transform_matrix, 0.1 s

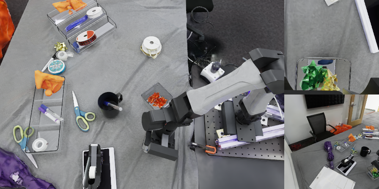R 352 100 73, 26 27 -93, 96 -16 22, 52. Camera 393 339 886, 3 -45 -89, -100 -7 1
matrix: 0.088 0.962 0.260 0.352 0.948 -0.161 0.275 0.100 0.306 0.222 -0.926 0.073; gripper: 0.052

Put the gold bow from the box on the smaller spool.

matrix: 0.093 0.965 0.243 0.354 0.950 -0.159 0.268 0.101 0.297 0.206 -0.932 0.067
